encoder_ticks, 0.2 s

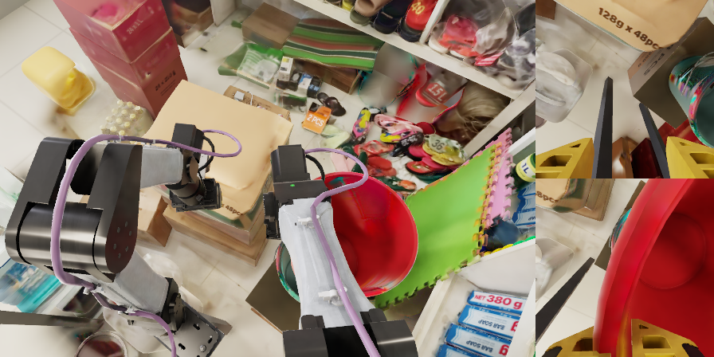R joints 41 105 68 -44 4 10, 276 67 49, 16 6 -99, 51 -86 3, 5. L joints 30 98 38 -24 4 -10, 225 278 -32, 12 0 -99, 64 -76 8, 42. Camera 89 -9 702, 34 25 -91, 59 -81 0
2511,3242,2827,1542,2089,2162,5,2388,3165,2477,1780,2089,1930,42

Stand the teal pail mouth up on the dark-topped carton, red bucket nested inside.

2510,3243,2832,1526,2087,2157,0,2394,3164,2490,1782,2114,1939,42
